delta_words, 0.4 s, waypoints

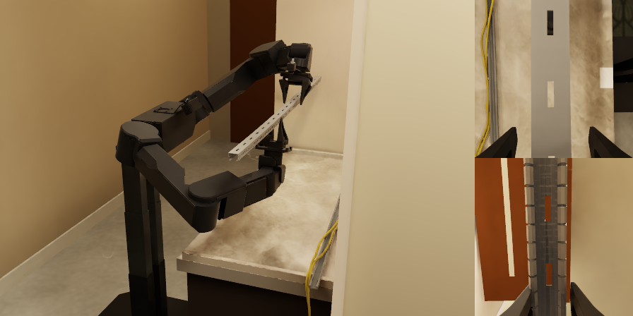R 118 458 1584, 8 -97 23, -94 1 34, 26. L 187 441 1770, -16 89 -43, -94 0 34, 54. Base. Camera 805, 0 34 94, 100 0 0

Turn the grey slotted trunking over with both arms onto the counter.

R tipaway 0 close 26 L right 1 near 2 tipaway 0 open 1 B500500500
